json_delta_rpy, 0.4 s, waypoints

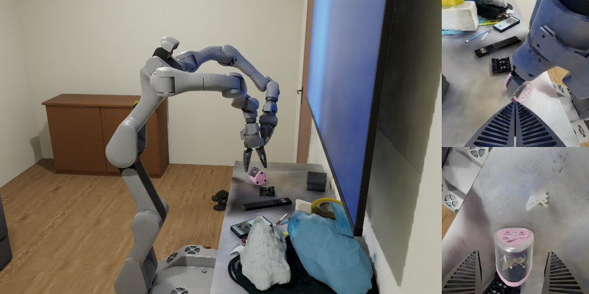R 433 80 74, 14 -21 -97, 82 58 -1, 108. L 475 188 179, -11 -66 -74, -99 17 0, 0. Base. Camera 455 -1830 887, -10 93 -34, 99 11 0

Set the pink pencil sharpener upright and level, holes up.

{"right": {"position": {"x": 4.5, "y": -7.8, "z": -37.5}}, "left": {"position": {"x": -0.1, "y": 0.0, "z": -0.1}, "rotation": {"roll": 0.0, "pitch": 0.1, "yaw": 0.0}}}
